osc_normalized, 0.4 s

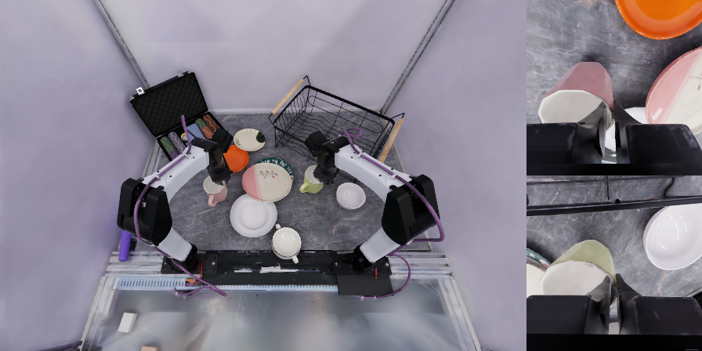R 288 -196 102, 28 -30 -91, -61 -79 7, 7. L 292 196 96, 24 10 -97, 44 -90 2, 7. Camera -110 15 851, 49 3 -87, 1 -100 -3

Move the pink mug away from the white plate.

[0.005, 0.005, 0.106, 0.012, -0.012, -0.004, 1.00, 0.005, 0.002, 0.175, -0.002, -0.006, 0.000, 1.00]
